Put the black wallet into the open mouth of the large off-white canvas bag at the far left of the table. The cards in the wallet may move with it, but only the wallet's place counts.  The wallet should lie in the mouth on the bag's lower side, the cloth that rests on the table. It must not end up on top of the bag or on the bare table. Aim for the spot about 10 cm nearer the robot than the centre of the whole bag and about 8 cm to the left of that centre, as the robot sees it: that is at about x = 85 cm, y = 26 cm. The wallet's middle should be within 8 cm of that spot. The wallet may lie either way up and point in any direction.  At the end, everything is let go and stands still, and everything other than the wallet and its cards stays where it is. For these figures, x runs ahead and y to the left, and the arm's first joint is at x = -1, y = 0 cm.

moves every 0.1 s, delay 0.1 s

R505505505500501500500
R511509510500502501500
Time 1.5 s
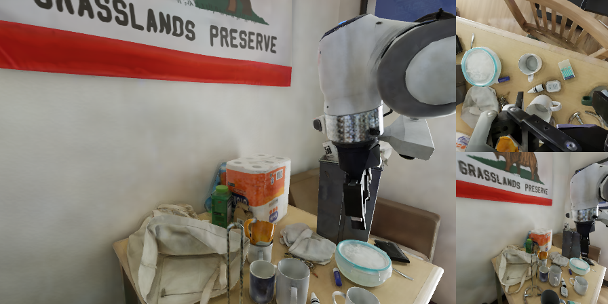C512 R568556359528595513446527420088e646467285

R522518521500505502500
R532525531500507503500
R544534543500510504500
R553539551500512505500
R559542556500514506500
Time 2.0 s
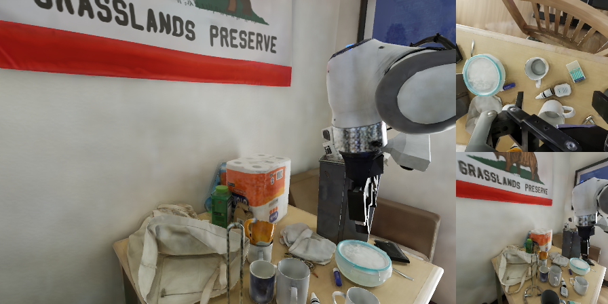C512 R580566370527596509437524426088e647467287

R561542557501515506500
R561542557501516506500
R560541557502517506500
R559540558502518506500
R559540558502519507500
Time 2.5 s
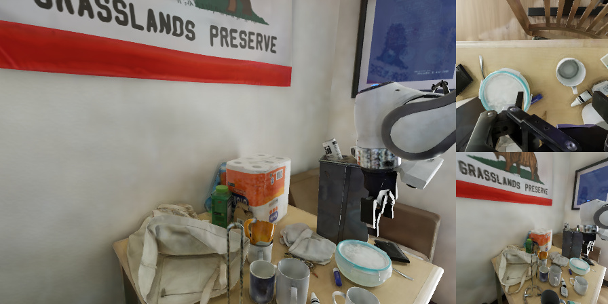C512 R606582392519598503418518446088e647468296

R558540559503521507500
R557541559503522508500
R555541559503524508500
R553540561503526509500
R553540564504527508500
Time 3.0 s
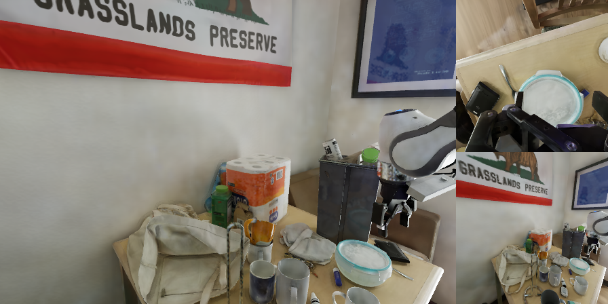C512 R627596409512599502406512469088e646471309

R553541566505528508500
R553544567506529508500
R552546567507530507500
R551550567507528506500
R550552567507527505500
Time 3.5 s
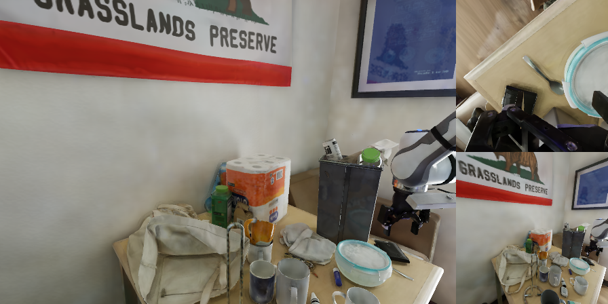C512 R648611429504600507400504505088e646480327

R542553560505519504500
R535553554503511502500
R522549542502506501500
R511545533
R503534524
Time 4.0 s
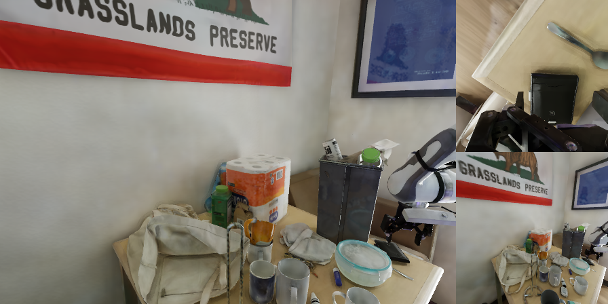C512 R662630443504600509402502521088e648493344

R500524518
R499512514
R499504511
R500499510
R500498508
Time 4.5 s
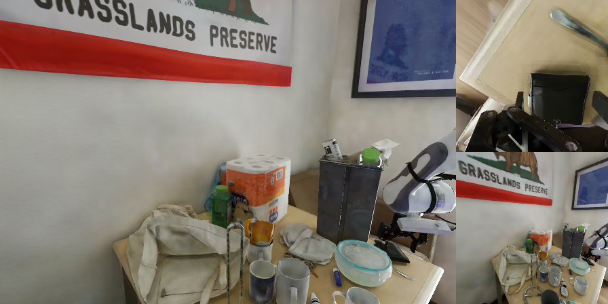C512 R662636446504599509402502522088e648499349

R500498508
R500499507
R500500506
R501501504
R500501502
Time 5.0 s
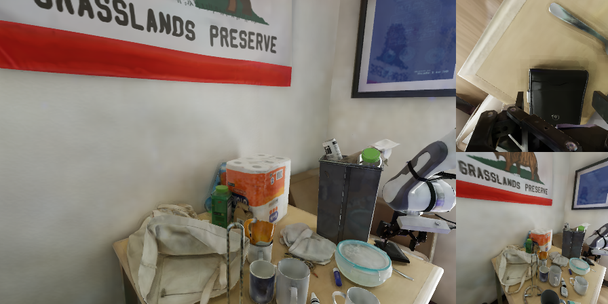C512 R662636448503599510402500521088e649499350

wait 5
R499502498
R498504496
R496506494
R495507492
R495507491
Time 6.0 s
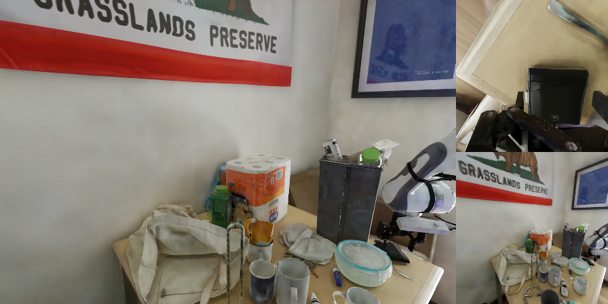C512 R661637448502599511402500521088e649500350

R495507489
R496505490
R497506491
R498507492
R499506493
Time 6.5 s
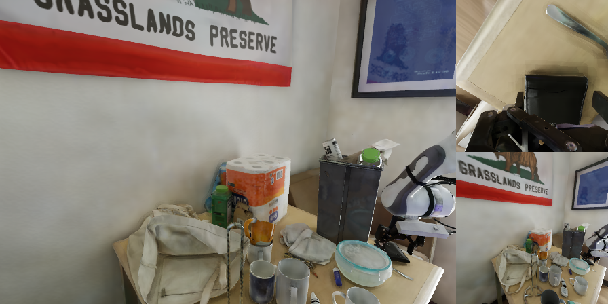C512 R660640447502599511402500521088e648501351

R499504493
R499502494
R498501494
R498500494
R499500494
R499500494
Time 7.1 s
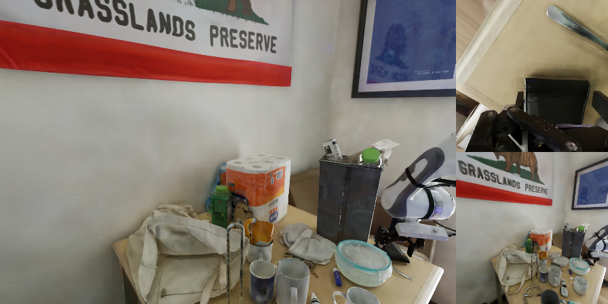C512 R660641446502599511402500521088e648501351

R500502496
R500504497
R501505499
R502506500
R503508501
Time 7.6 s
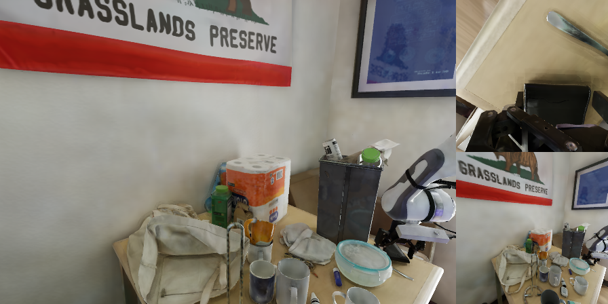C512 R660642445502599511402500521088e648502351

R504508501
R503509502
R503510502
R503509503
R502508503
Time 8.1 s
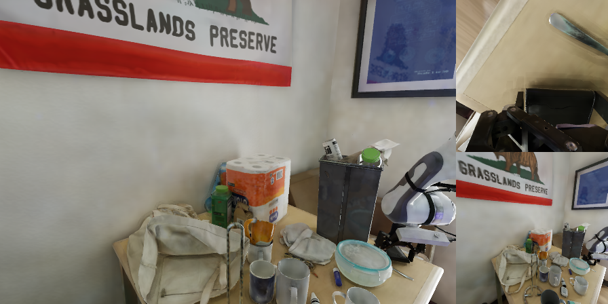C512 R660645444503599510402500521088e648503352

R501507503
R501505503
R500503504
R499502504
R499502504
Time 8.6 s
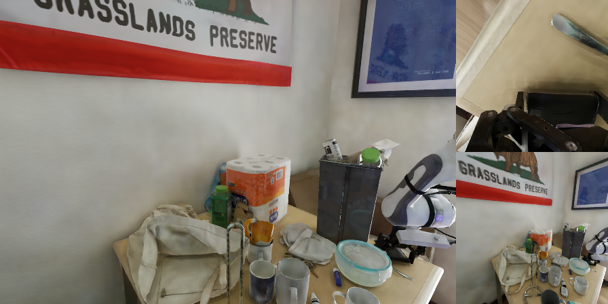C512 R660646444503599510402501521088e648503353

R499501504500500501460
R500501504500500501460
R500501504500500501460
R500501504500500500460
R501501504500500500460
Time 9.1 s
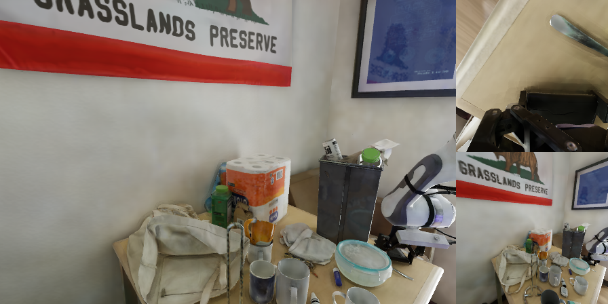C512 R660646444502599511402500521082e648504353

R501501504500500500460
R501501503
R501501502
hold
hold
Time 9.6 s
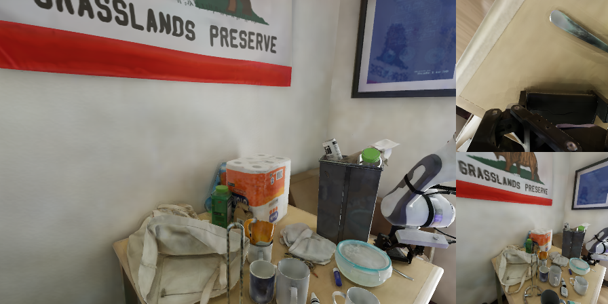C512 R660646445502599511402500522082e648503353

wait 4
R500495499
R500489498
R501474494
R501459490
R499438477
R497421464
R488413448
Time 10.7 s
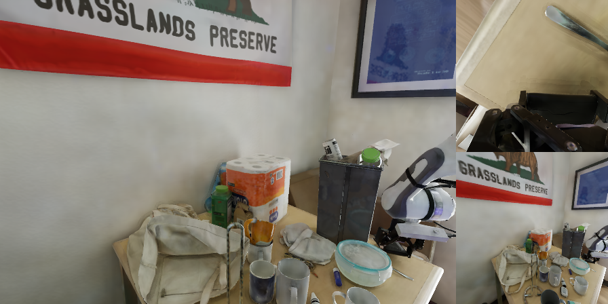C512 R660633445502599512402499521082e648495345

R478411435
R462418428498498500490
R451425425498497502490
R441436427498494504490
R437444430498491505490
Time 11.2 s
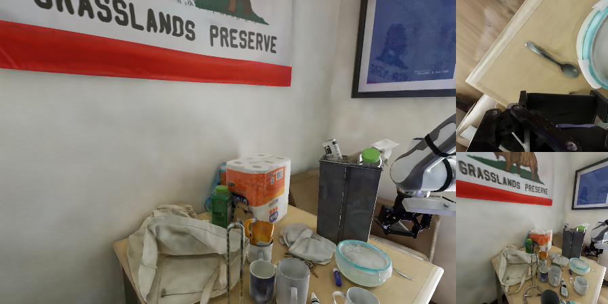C512 R646609430499599510401497516082e647480327

R431453435498489505490
R425459440499487506490
R419465446499486507490
R417471449498486508490
R418477453497486508490
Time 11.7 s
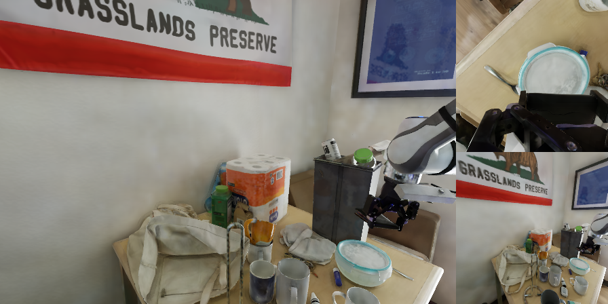C512 R613595413489599507401489497082e645472310

R419482457497485508490
R419486461496484508490
R418489465496484508490
R416491470495484507490
R414495475495483507490
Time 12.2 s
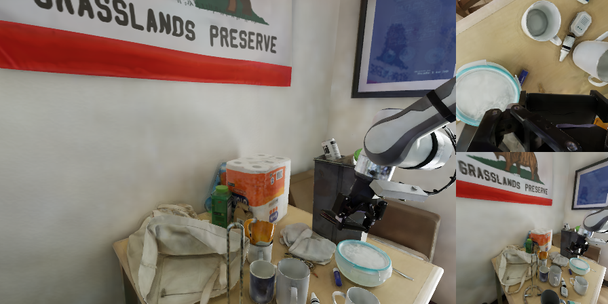C512 R584591402479598501404480480082e641471308

R413502479495483507490
R412506483494483507490
R412511486494483507490
R411514488493483506490
R410517490493483506490
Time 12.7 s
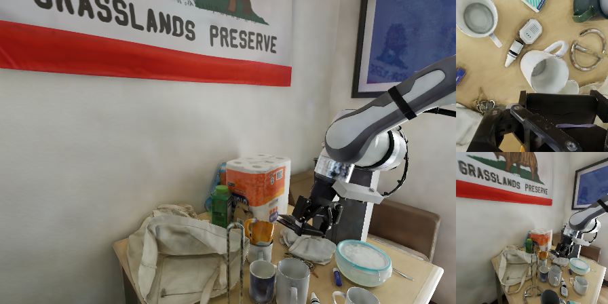C512 R551592395472596490413471461082e631477316

R409520492493483506490
R409525495493483506490
R410529497493484505490
R417532500493485504490
R423534503494487504490
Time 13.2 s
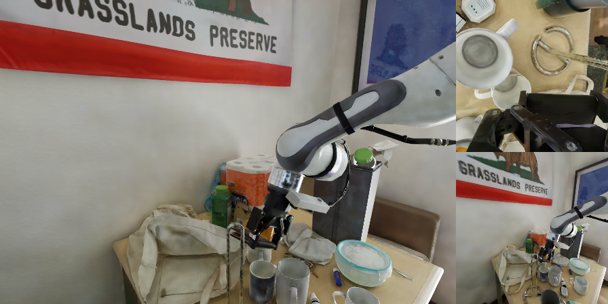C512 R519601392469592477425461447082e617491330

R436533506496491502490
R446532508498494501490
R460526508500496499490
R469519506501497498490
R481510504
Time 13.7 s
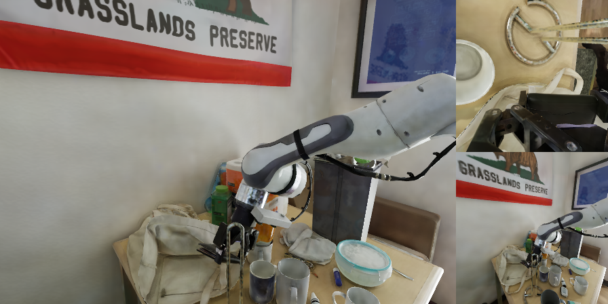C512 R500613394467590470431456443082e606509339

R489503502
R495498500501500497490
R498496499501501497490
R500497498501501497490
R501499498
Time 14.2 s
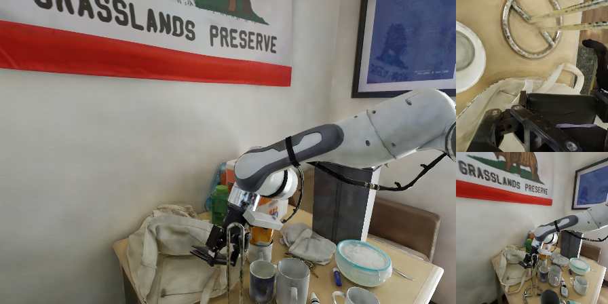C512 R497614395468590471431456443082e603514340

R502501498
R503501499
R503500500
R503500500
R503499500
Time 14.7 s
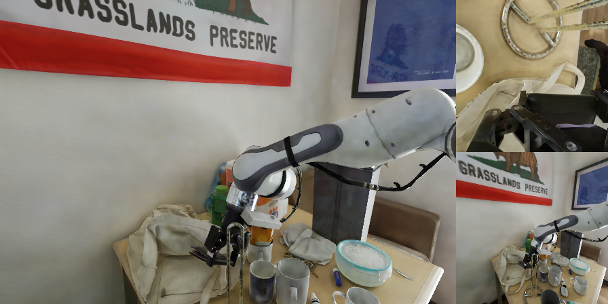C512 R497614395469591471430458443082e603514339

R502499499
R501499498
R501499498
R501499498
R501499498
R501499498
R501499498
R501499498
R501499498
hold
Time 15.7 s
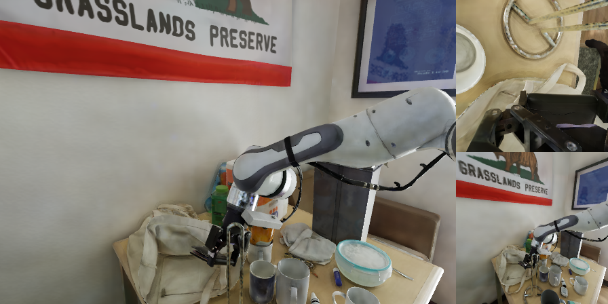C512 R497614394469591471430458443082e603514339

hold
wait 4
R497505501
R495511502
R490521505500503500490
R485530508500504499490
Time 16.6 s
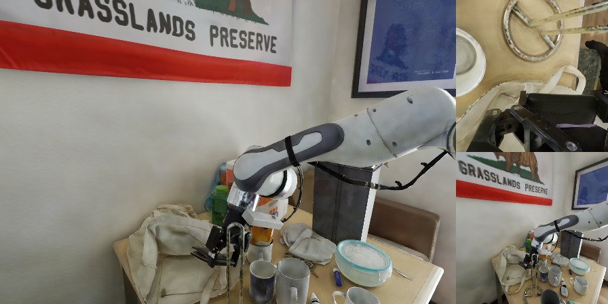C512 R498615394470591471429458443082e602515339

R479540516500507498490
R473546524500509498490
R472546529501510498490
R474544530501509497490
R478538527501507498490
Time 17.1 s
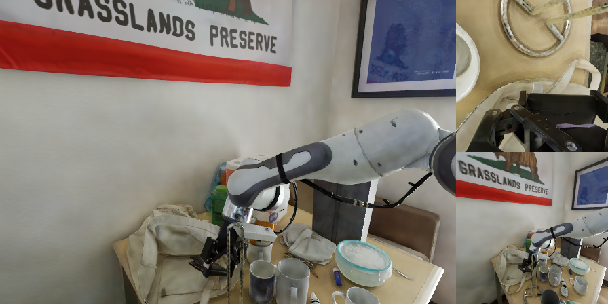C512 R493627398470591472424459450082e598526341

R482532523501505498490
R486525518501503499490
R490520514
R493514510
R495510508
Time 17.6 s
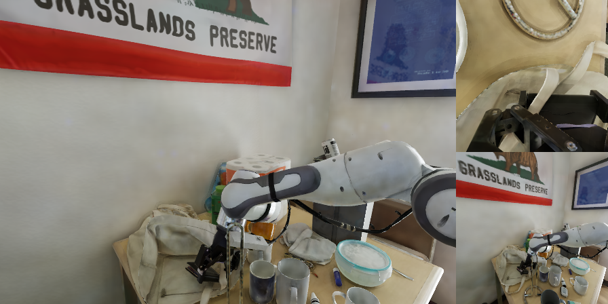C512 R489635402469591472422459453082e595541342

R497507506
R498506505
R499506505
R499507504
R498505505
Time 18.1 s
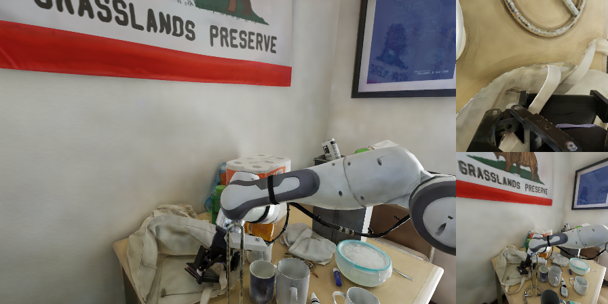C512 R489636402470591472422460453082e595544342

R498504506
R499503506
R500502506
R501500505
R501498504
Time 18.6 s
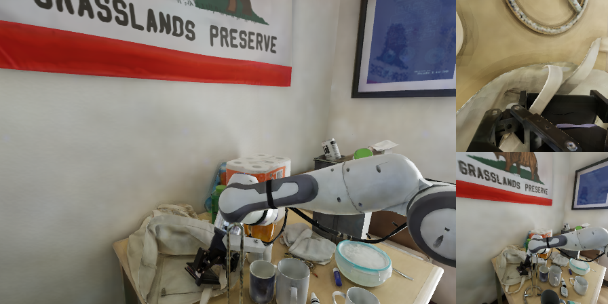C512 R489637403470592473421460453082e594547342

R500497502
R499496500
R499495499
R498495499
R499495499
R499495499
R499496498
R499496498
R499496498
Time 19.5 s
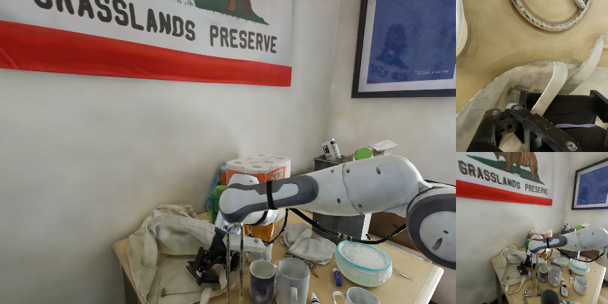C512 R489637404470592474421461453082e594548342

R499497498
R500499498
R501500498
R501501498
R502501498
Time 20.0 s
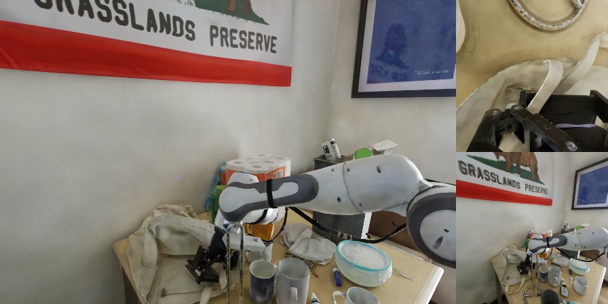C512 R488636404470592474421460453082e594547342

R502501499
hold
hold
hold
hold
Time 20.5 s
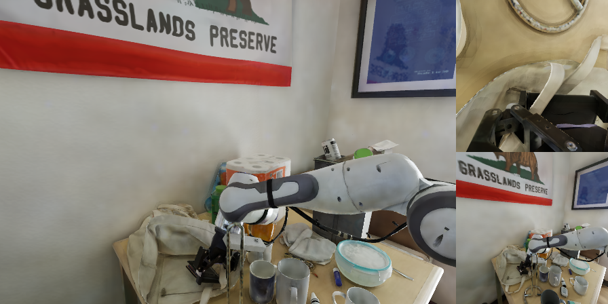C512 R489637404470592473421460453082e594547342

hold
hold
hold
R499500501501500500514
R499500501501500500506
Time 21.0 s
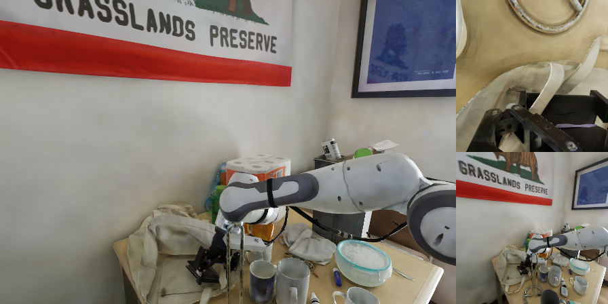C512 R489636404470592473421460453082e594546342

R499500501501500500506
hold
R499502500
R500503499
R500503499
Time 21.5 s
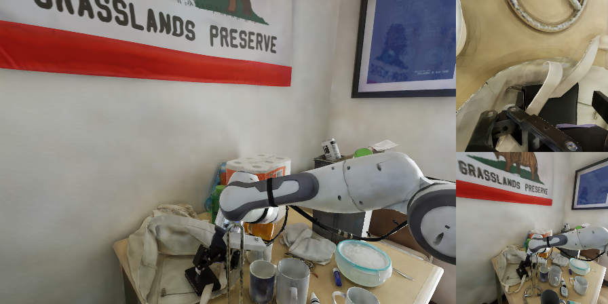C512 R489636404470592474421460453088e594546342

R500502499
hold
hold
R502496501
R504492502
R508482502
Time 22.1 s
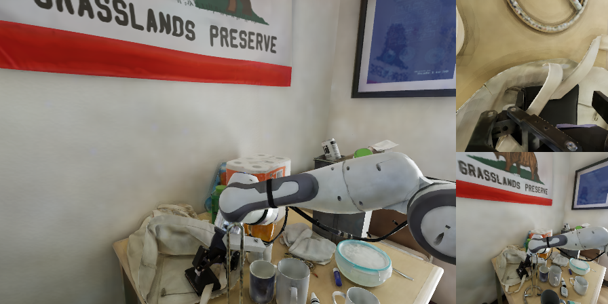C512 R488636403470592474421461453088e595544342

R512474503
R518461503
R523451502
R525448500
R526449498
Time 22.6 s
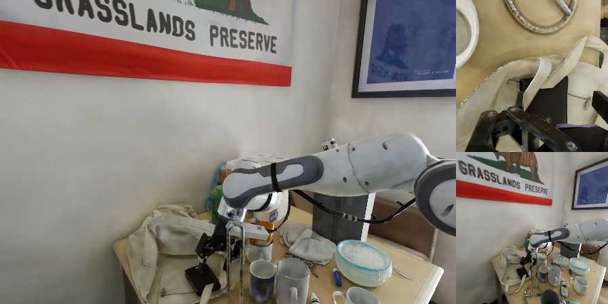C512 R492623406470592476421461453088e597533342

R523457495
R520465493
R515479492497499500500
R510490492497499500500
R506497492497499500500
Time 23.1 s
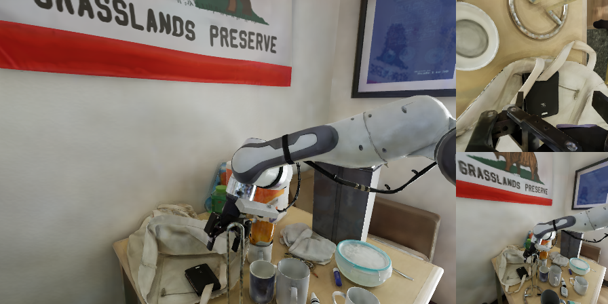C512 R498610406471593477420463452088e601519341

R503499494497499501500
R501499496497499501500
R500498497497499502500
R499497498497499502500
R499497498
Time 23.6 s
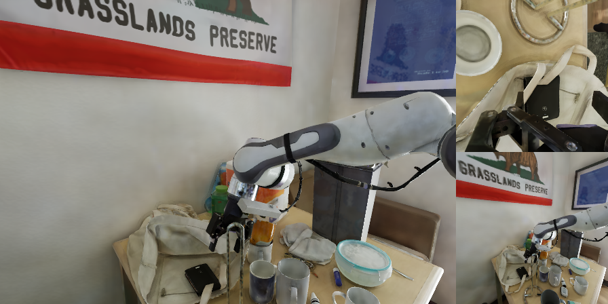C512 R499611405470592475421462452088e602518341

R499498498
R499499498
R498499499
hold
hold
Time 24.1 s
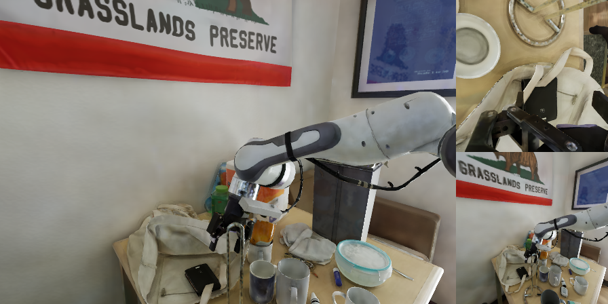C512 R499610404470591473421460453088e602518342

R499499502
R499500502
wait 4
R499502501
hold
hold
R499502501
hold
hold
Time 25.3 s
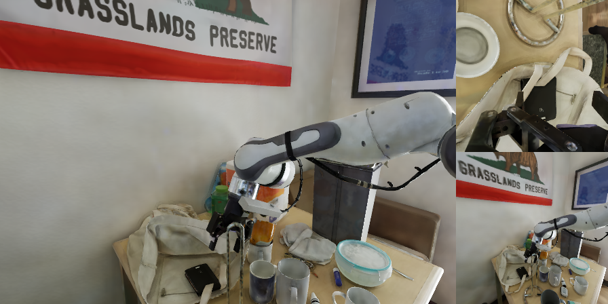C512 R499610404470591473422460453088e602518342

hold
hold
hold
hold
R506494502501502499460
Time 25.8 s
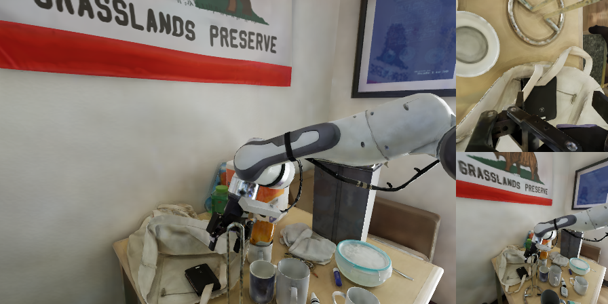C512 R498610405470591473422460453086e603518342

R511489504502504499460
R524480510504509499460
R537472514506513499460
R557467520509520499460
R575466522511525498460
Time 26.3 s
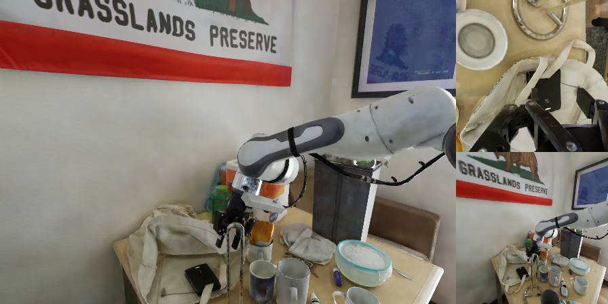C512 R503605411468593481418462457046e606512340

R589471522513530496460
R596477519514533495464
R599486516515534494473
R599492514516535493483
R598499513516535491493
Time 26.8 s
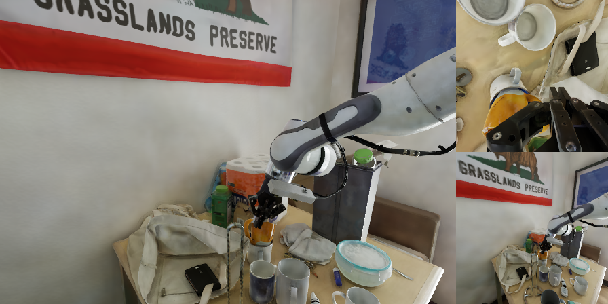C512 R536598427472595512404473490000e616492331

R595502512516535490500
R592505513516534490500
R589506514516534490500
R587509515515533489500
R584512516514533489500
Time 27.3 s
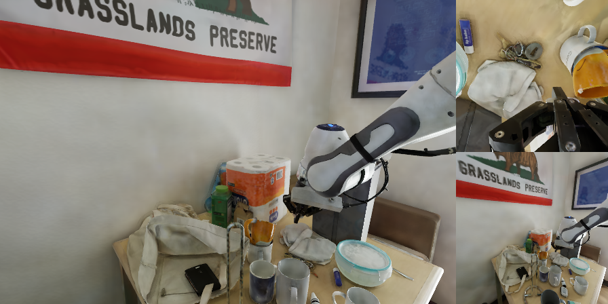C512 R570600438500593537405489529000e616487323

R581516518513532488500
R578521521513532487500
R576527523511530486500
R575531524509528485500
R566532524506520488500
